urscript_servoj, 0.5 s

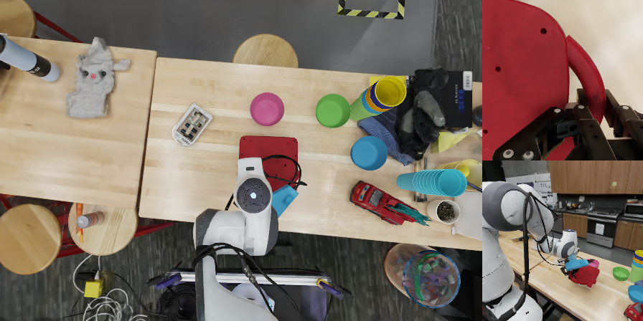R joints -4 -9 3 -153 1 145 -51, 414 -9 91, 0 1 -100, -75 66 0, 22. Camera 449 -3 963, 6 3 -100, -1 -100 -3
servoj([-0.0706, -0.1486, 0.0474, -2.6708, 0.0172, 2.5348, -0.8872])
rq_move(191)

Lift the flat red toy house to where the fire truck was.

servoj([-0.0766, -0.0079, 0.0412, -2.6780, 0.0025, 2.6863, -0.9100])
rq_move(255)
